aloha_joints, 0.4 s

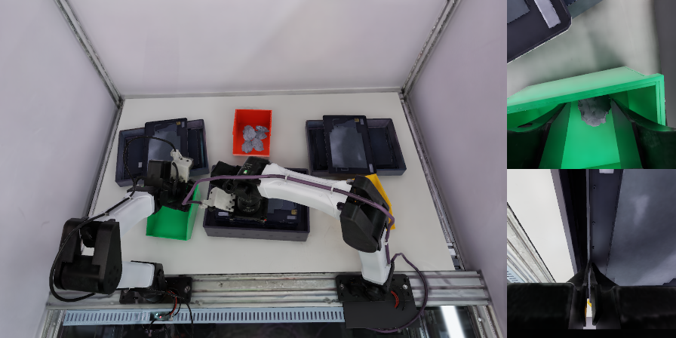R joints 62 112 96 -70 -2 -22, 173 7 110, 1 8 -100, 99 -10 0, 2. L joints -7 78 33 -13 6 11, 277 260 23, 51 -18 -84, -34 -94 0, 52. Camera -174 -1 953, 52 3 -85, -1 -100 -3
[-0.115, 1.360, 0.571, -0.226, 0.110, 0.200, 0.60, 1.090, 1.949, 1.676, -1.223, -0.034, -0.376, 0.03]

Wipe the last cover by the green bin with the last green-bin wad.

[-0.115, 1.360, 0.571, -0.226, 0.110, 0.199, 0.61, 1.084, 1.938, 1.607, -1.132, -0.049, -0.383, 0.00]
